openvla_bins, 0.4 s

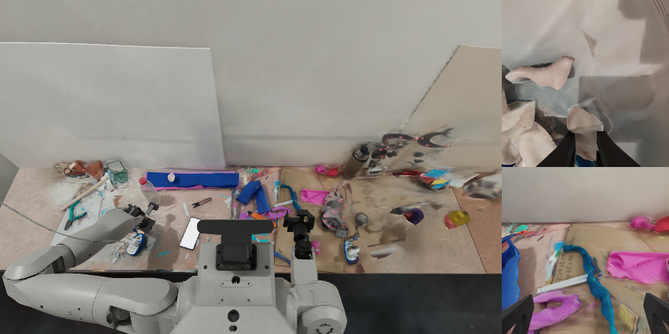R 215 211 1379, 2 -61 79, 100 4 0, 89. L -500 297 1463, 3 44 90, 89 39 -22, 15. Camera 1436, 1 -52 -85

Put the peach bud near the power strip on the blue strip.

128 128 128 128 128 128 253 148 107 111 130 127 120 33
